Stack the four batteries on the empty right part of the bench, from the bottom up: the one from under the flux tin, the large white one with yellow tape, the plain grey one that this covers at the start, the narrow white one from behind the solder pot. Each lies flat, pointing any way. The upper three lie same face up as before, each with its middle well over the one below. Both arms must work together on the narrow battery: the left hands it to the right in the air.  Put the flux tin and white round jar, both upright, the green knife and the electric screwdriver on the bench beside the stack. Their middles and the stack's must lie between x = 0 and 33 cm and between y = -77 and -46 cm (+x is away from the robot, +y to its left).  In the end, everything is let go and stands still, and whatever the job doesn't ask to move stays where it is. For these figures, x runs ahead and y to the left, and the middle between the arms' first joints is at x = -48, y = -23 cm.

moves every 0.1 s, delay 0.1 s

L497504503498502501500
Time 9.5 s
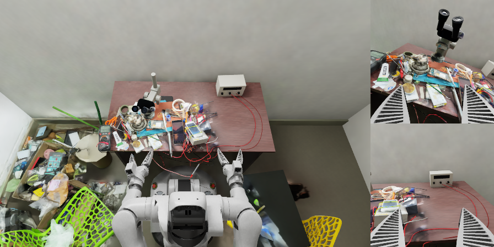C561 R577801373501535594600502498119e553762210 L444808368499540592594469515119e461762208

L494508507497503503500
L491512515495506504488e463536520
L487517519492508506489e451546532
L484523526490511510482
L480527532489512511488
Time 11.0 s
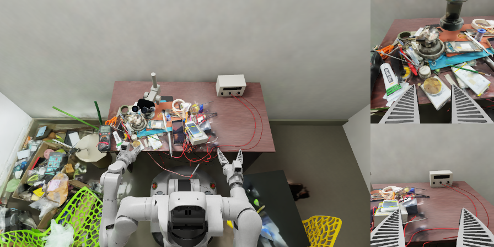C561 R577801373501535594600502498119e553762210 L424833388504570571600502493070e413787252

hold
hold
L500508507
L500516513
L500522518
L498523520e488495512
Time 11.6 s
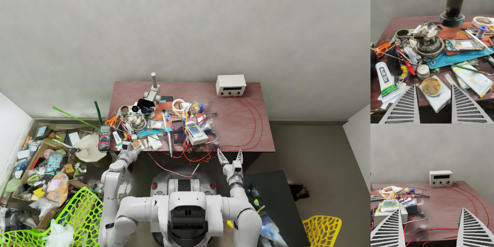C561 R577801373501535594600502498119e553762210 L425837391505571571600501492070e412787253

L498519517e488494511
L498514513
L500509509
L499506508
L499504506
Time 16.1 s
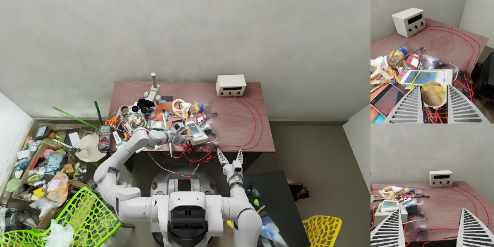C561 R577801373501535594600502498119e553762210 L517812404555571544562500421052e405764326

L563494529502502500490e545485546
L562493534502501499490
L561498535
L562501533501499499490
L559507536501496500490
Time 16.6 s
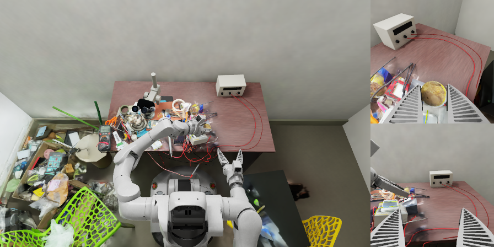C561 R577801373501535594600502498119e553762210 L547814418556571542560501420052e428760346

L557511538501494500490e558480521
L551518540501492500490e559482515
L544520545501489499490
L538534535500491499490
L532544525500493500490
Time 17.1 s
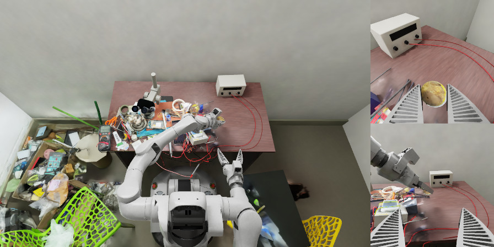C561 R577801373501535594600502498119e553762210 L571825437550571550570501429052e456754354

L518542516501496501490
L511536507
L504528503
L501522501
L500515500
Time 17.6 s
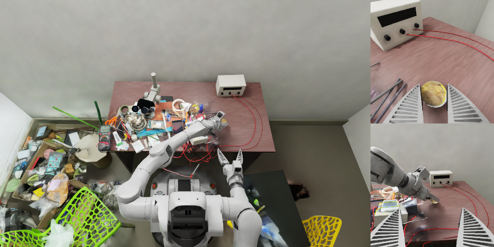C561 R577801373501535594600502498119e553762210 L578843443548570553574501432052e473752351

L500512500
L500509500
L499507500
L499504500500500500518
L499502500500500500518
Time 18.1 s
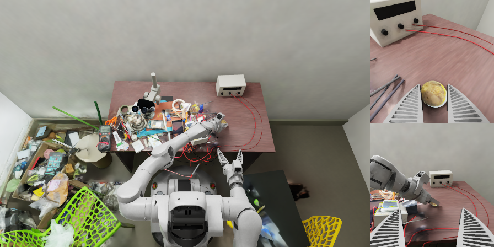C561 R577801373501535594600502498119e553762210 L578847443548570553574501432053e475752350

L499501500500500501515
hold
hold
hold
hold
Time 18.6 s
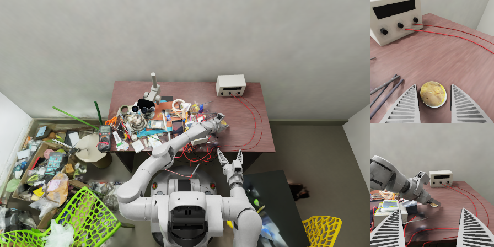C561 R577801373501535594600502498119e553762210 L578847443547571553574501433068e475752350

hold
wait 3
L500497499
L500493499
L498481498
L497472496
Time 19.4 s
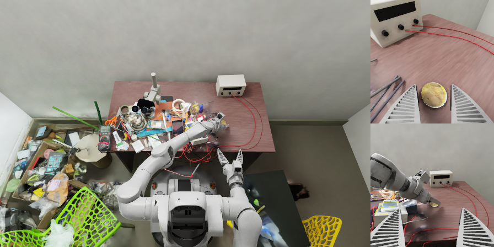C561 R577801373501535594600502498119e553762210 L577845443547571553574502432068e473752351

Re509500498 L491456489500502499500
Re510500498 L484444482501505499500
L472451472502511498496
L463463463502516497500
L451474459502518497494
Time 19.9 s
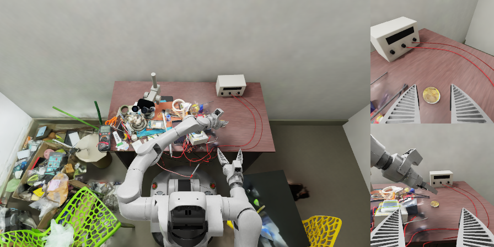C561 R577801373501535594600502498119e555763210 L571821434555568549566501425066e452754353

L444477460502518497500
R496501503498497500500 L437485464502517498500
R493502507497493500500 L433488469502515498500e426488470
R485500514496487500491 L429492475502513498495e432487463
R481500519494484499491 L430499474501511498495
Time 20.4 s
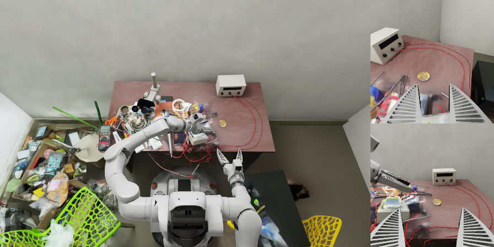C561 R575802374495539592600502504117e560768214 L544810416571563531540501408060e415750344

R476499523493481498487e555566562 L428502476501510498491
R473497526493479497492e566562580 L428501479501510498494
R471498527493478496486 L427502481500509498500
R471498527492479495491 L428502481500509498500
R476497523494483495490 L426504484500507499500e478487463
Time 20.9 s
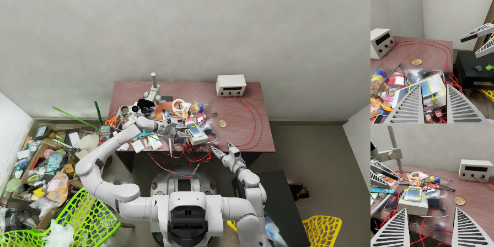C561 R562805384467552578593502537093e585793245 L511809403579559517521501402049e392740324

R481496520496487495495e551496565 L426503487500506500500e483489466
R480499515496489495491e556481551 L427509486499504501500
R484502515495490494494 L427507489499503502500
R480502515495490493490 L426503495500501503500
R476500516495490493493 L427502499500499504500
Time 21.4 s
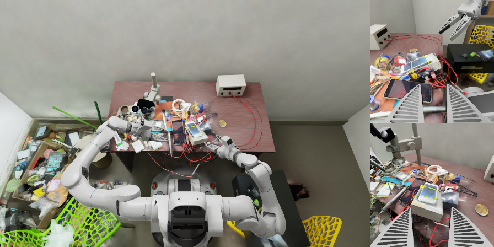C561 R548806392454562563582502557077e608790277 L476810397580560510511501401049e385733310

R475499516496492492490 L427502502500497504500
R475497517497495492494 L427501503500496505500e497496489
R475494516498497493491e510473554 L427501505499495505500e498500492
R475491516499499494495e509470549 L429509500497495505500
R474491515499502495493 L440506505498495504500
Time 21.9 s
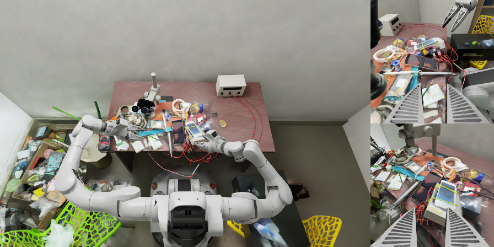C561 R531810394454573549574502567060e616779305 L439811397574566513517501401049e383728305

R473490514500504496500 L448493515502494504500
R475488512501504497494e495480537 L447480531504490504500
R475489508500504498500e499476533 L443482536503486505500
R481490509501505498500 L447486547501480505500
R484489509501504498500 L451497551498474505500
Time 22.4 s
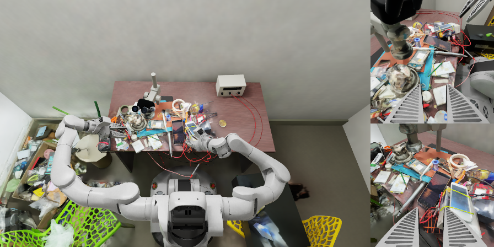C561 R517811394461579547578501563051e615768323 L411811406565572524534501406049e384722309

R486489509501504499500 L465501557497470505500
R487487512503505499500 L476502559497469505500
R485489509502505499494e501445530 L493507560496470504500
R484484513503505499494 L504510562495470503500
R478484513503506499489 L521517557495475502500
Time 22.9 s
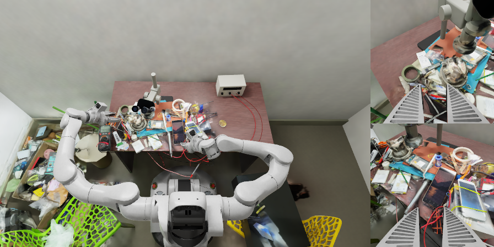C561 R510814392467582546582501557046e616748336 L394813435537579548578502437049e386721315

R476491509501506499492 L533521552495479502500
R471491512502509499500 L536523538495486501500
R468504504500511498500e442437542 L537521528496491500500
R465507504501514498500 L528515518497494500500
R465516500499516498500 L523512511498497500500
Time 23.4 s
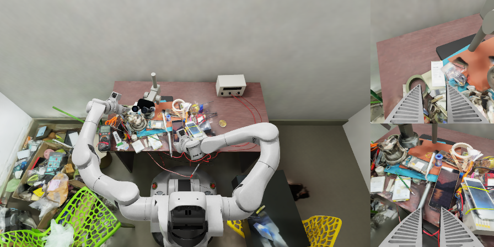C561 R498817392478585548591500542036e598722353 L406822455518584551593502463049e395726332

R473524496498516498500 L513506505
R479526495499516499500e432492511 L507503502
R487522494500512499500e449498505 L502502499
R489515497501508499500 L502501499
R496509498500504499500 L502501499
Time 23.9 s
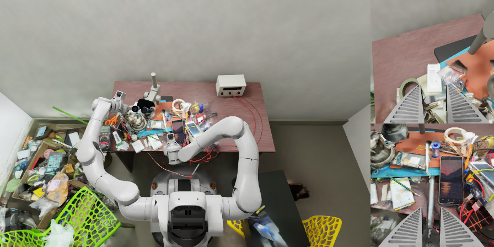C561 R488828389492586550599499517036e568715361 L409824458517585551593502465049e398727335

R500505497e493500500 L502501499
L502501499
hold
R502500501
R502500501
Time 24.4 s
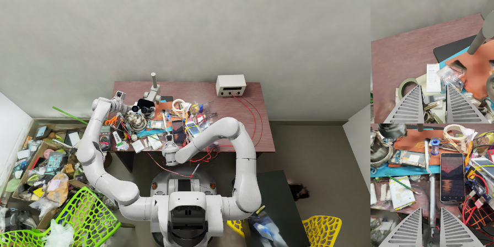C561 R487830388493586550599499515036e564716361 L410824457518585550593502465049e398727335

hold
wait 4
R499510504
R499520509
R498528511499501500500
R496530512e487511500
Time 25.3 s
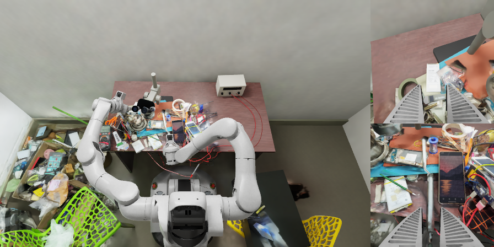C561 R488834391494587550599499514036e563718361 L410824457518585550593502465049e398727335

R496526510e487506499
R496518507
R497512505
R498511502
R498507501
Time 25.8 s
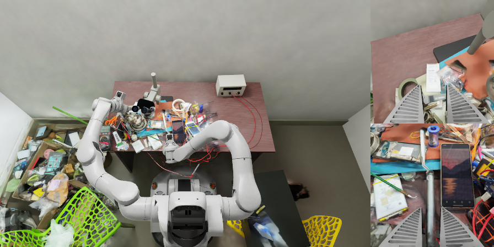C561 R487844396495587550599499513036e559722361 L410824457518585550593502465049e398727335

R499506500
R499503500500499500472
R498502500500499500472
R498501500501500500489
R498500499501500500492
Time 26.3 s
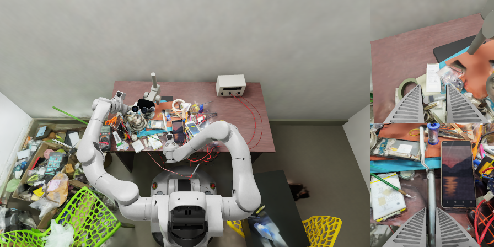C561 R487846396495587549599499513016e559724361 L410824457518585550593502465049e398727335

R499501499500499500492
R499501499500499500492
R502500497
R505500495
R508496491
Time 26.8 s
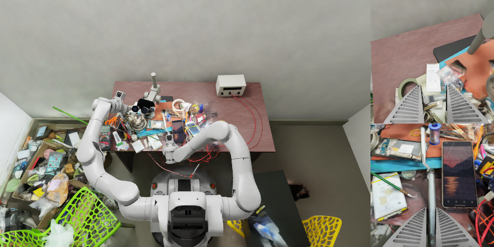C561 R486846396494587550599499514016e559723361 L410824457518585550593502465049e398727335

R511491489
R508480493
R503472498e504476499
R500474500
R500480501
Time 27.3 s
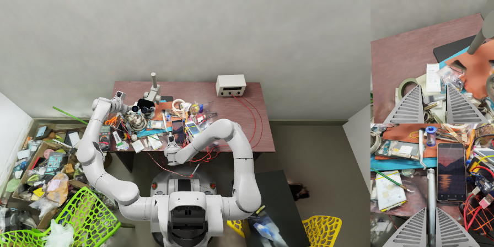C561 R490839391494587549599498514016e561718361 L410824457518585550593502465049e398727335

R500489501
R500495501
R500498500
hold
hold
hold
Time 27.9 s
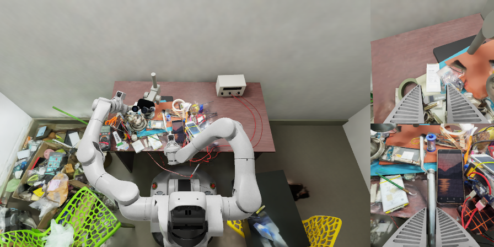C561 R489836392494587550599498514016e563714361 L410824457518585550593502465049e398727335

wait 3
R504488501500496500490
R508477503500492500490
R517460509500487501490
R526449513501484501490
R541448521501486500490
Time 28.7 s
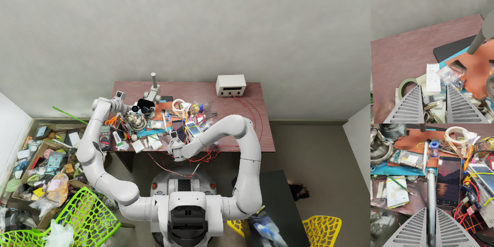C561 R494826392487587547596499527016e573704358 L410824457518585550593502465049e398727335

R550453525501489500490
R559466528502495501490e566479464
R562476529e562495464
R564489527500502501490
R564494528500504501490
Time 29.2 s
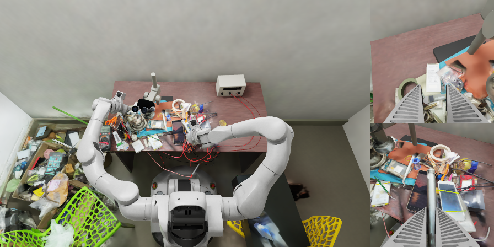C561 R521810404482587546592499539016e603690343 L410824457518585550593502465049e398727335

R565497530501506500490
R565498529501506500490e536518471
R565501529501506501490e534524472
R568506526500507501490
R567508526501507500490
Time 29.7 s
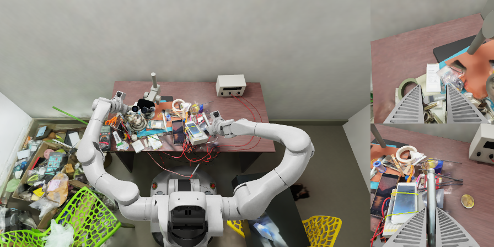C561 R553811417486587547595499531016e621696329 L410824457518585550593502465049e398727335

R566507527501507500490e519526481
R567510526500508500490e517531484
R569516522499509501490
R568519520499509500490
R568518521500509499490
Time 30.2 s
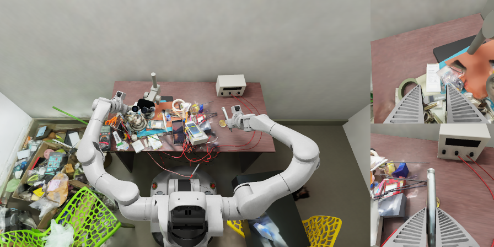C561 R586815430491586549598499518016e629706322 L410824457518585550593502465049e398727335

R568519521500509499490e504523500
R569520521499509500490e502525503
R565535515498508500490
R560545513498507499490
R538548509499504499490
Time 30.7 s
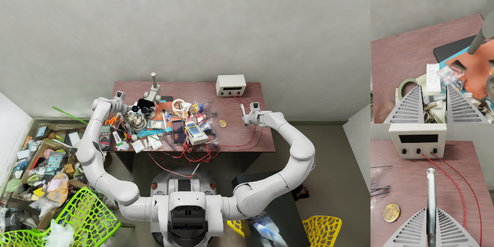C561 R617825441498587550600500504016e629716324 L410824457518585550593502465049e398727335

R521548505500502499490
R508540500
R503530499e497520504
R500520500e498515502
R504518495
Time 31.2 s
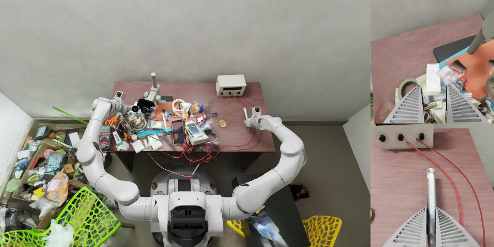C561 R624841444500586550600500501016e626724329 L410824457518585550593502465049e398727335

R504512497
R502508500
R501505501500500499519
R501502501500500499519
R501500501500500499516
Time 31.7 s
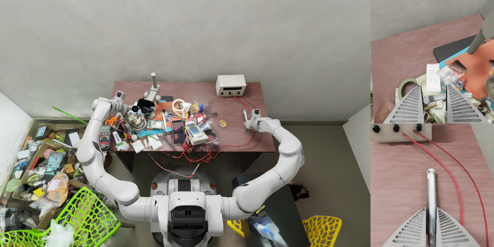C561 R625846443501587550600499500024e626727329 L410824457518585550593502465049e398727335

hold
hold
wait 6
R500496500
R500492499
R500479497
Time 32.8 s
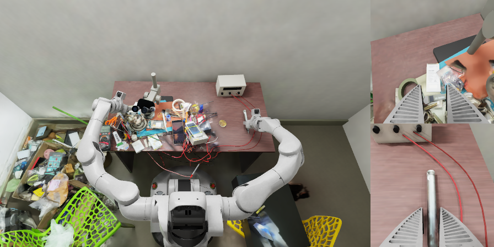C561 R625845443501587550600498500033e626726329 L410824457518585550593502465049e398727335

R501469495
R492452493501497500500
R484442489501495500500
R464451487501491501500e511490476
R449465485502488500500e508498481
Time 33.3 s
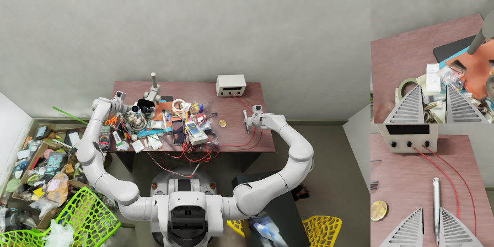C561 R619826439498587550600499505033e630719322 L410824457518585550593502465049e398727335

R441481478501486500500
R438484478501485500500
R438484480501485500496
R439485480501485500500
R439486480501486500500
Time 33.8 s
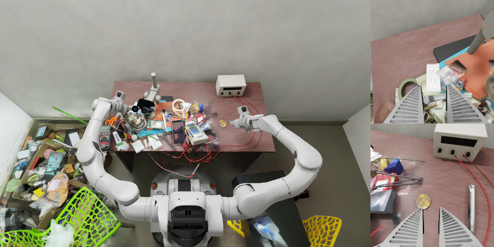C561 R589817430486586549596500529030e632717317 L410824457518585550593502465049e398727335

R438486480501486500500
R436487480501486500500e496499510
R435489480501486500500e494500513
R437499473499487500500
R437500473500487500500
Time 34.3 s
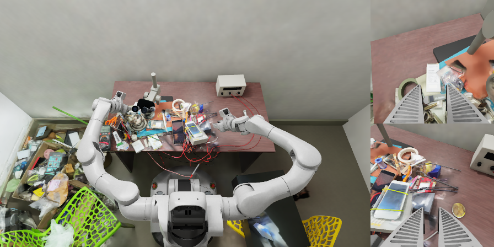C561 R558810421474585547587499550029e630715322 L410824457518585550593502465049e398727335

R435497477501487500490
R434497477500488500490
R434499477500488500495e482502529
R435501476501488501500e480507529
R438510471499489500500
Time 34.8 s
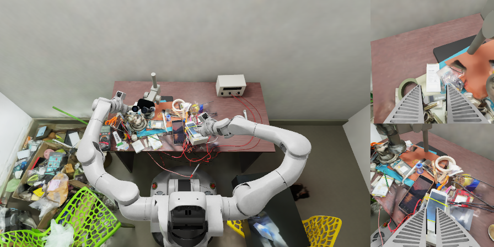C561 R525807411464583542575498567018e622712334 L410824457518585550593502465049e398727335

R435506474500489500500
R433506480501488501500
R433510483500488501500e463514533
R434518492500487501500e458523533
R439529495500487500500
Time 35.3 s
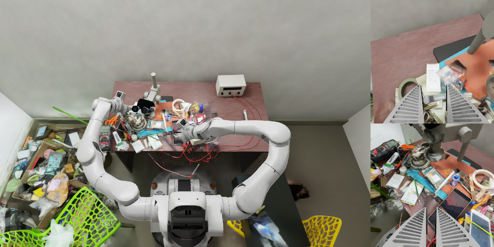C561 R492809403455582536561499580018e606714349 L410824457518585550593502465049e398727335

R444533504500487500500
R445532511500487501500
R456530514500489501500e461530514
R465527513500491501500e468529509
R480524509500494500500
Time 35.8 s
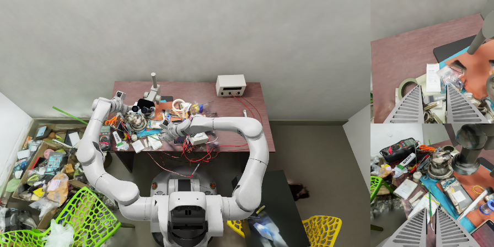C561 R466823408447581526543499590018e586725359 L410824457518585550593502465049e398727335

R486517506500496499500
R493509503
R498504501
R502502500
R502502500
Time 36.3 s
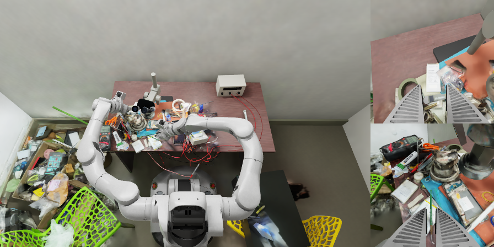C561 R461828410446581524539499592018e579730360 L410824457518585550593502465049e398727335

R502502500
R502502500
hold
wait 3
R494510502
R489521504
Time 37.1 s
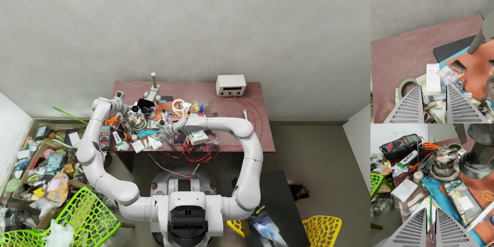C561 R461829410447581524539499592018e578731360 L410824457518585550593502465049e398727335

R484527504500499501500
R482528504
R485522503
R488516501
R491509501
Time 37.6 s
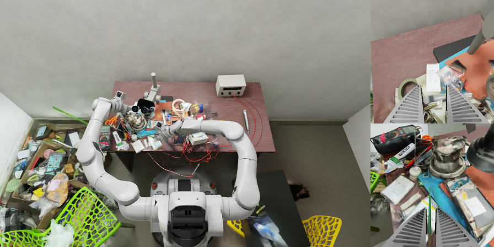C561 R455841413446581523538499592018e571739360 L410824457518585550593502465049e398727335

R493507501
R495504501e496509498
R496502500
R497501499
R499501501
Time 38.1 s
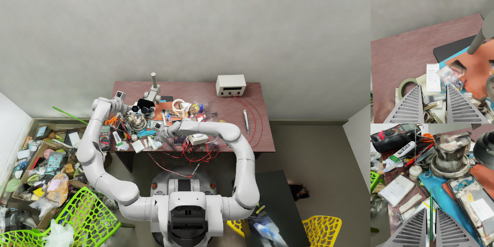C561 R453844413446581523538499593018e568742359 L410824457518585550593502465049e398727335

R498499501500499500483
R498499501500499500483
hold
hold
hold
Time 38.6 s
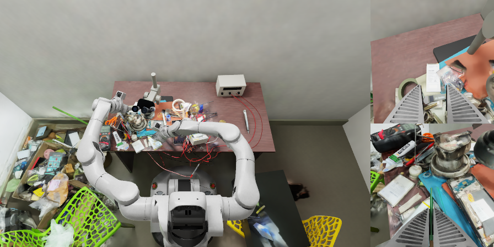C561 R453844413446581522537499593005e568743359 L410824457518585550593502465049e398727335

R501499498
R503498495
R506495489
R509491485
R506480488
R503471493
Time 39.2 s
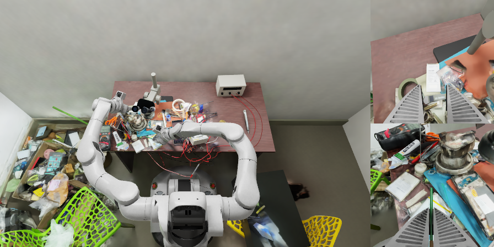C561 R455842408446581522537499593005e572741359 L410824457518585550593502465049e398727335

R500472498e508491501
R501480499e506495500
R502492499
R502498499
R500498500
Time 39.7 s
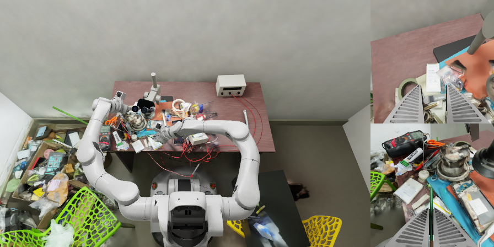C561 R456833407446581523537499593005e575737360 L410824457518585550593502465049e398727335

hold
R499498500
R499498500
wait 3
R508493497500502500496
R517486494500504500496
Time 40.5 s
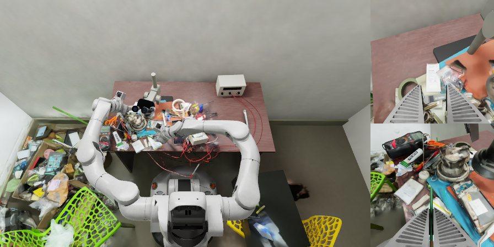C561 R456832406446581523538499593005e577736359 L410824457518585550593502465049e398727335

R531474490500507500496
R541466487500509500496
R551464490501510500496
R558465494501511500496e553493478
R562469502501512500496e552498473
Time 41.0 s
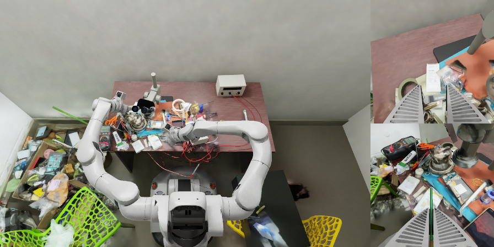C561 R474818401450581530550499587005e594730355 L410824457518585550593502465049e398727335

R567479505499513500496
R567487512499512500496
R566487521501512500496
R566494525500511500496
R566499527500510500496e529510467
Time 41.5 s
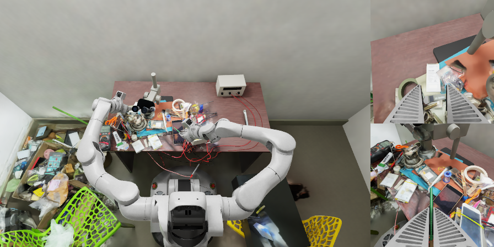C561 R506809406456581539566499575005e616729341 L410824457518585550593502465049e398727335

R566501530500511500496e524513469
R567507527499512499496
R566508528499512499496
R564505530500512500496
R564507531500512500496
